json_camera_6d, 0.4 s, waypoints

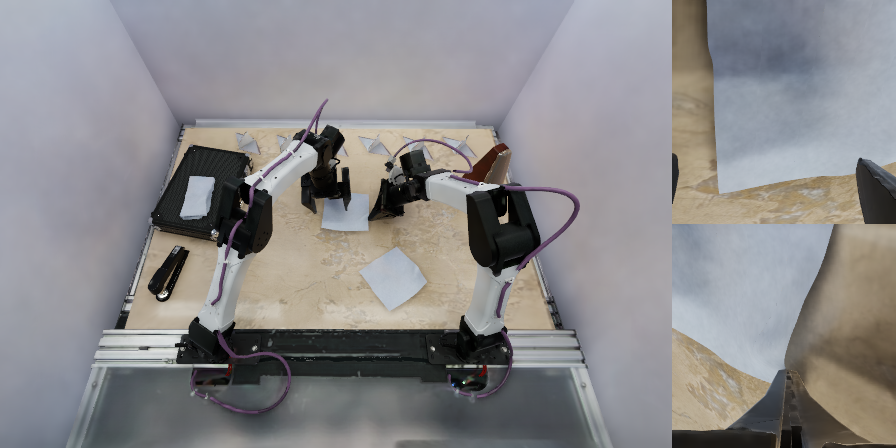R 106 -25 949, -62 20 76, 78 26 57, 0. L -20 -51 946, 16 41 90, 99 -10 -13, 86. Camera 856, 0 -48 -88
{"right": {"position": [0.106, -0.025, 0.949], "rotation": [0.083, -0.946, 0.314, 0.783, 0.257, 0.567], "gripper": 0.000}, "left": {"position": [-0.020, -0.051, 0.946], "rotation": [-0.036, -0.907, 0.419, 0.987, -0.098, -0.128], "gripper": 0.086}}

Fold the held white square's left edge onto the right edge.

{"right": {"position": [0.096, -0.010, 0.966], "rotation": [0.101, -0.943, 0.317, 0.770, 0.276, 0.575], "gripper": 0.000}, "left": {"position": [-0.016, -0.028, 0.968], "rotation": [0.024, -0.890, 0.456, 0.993, -0.033, -0.116], "gripper": 0.087}}
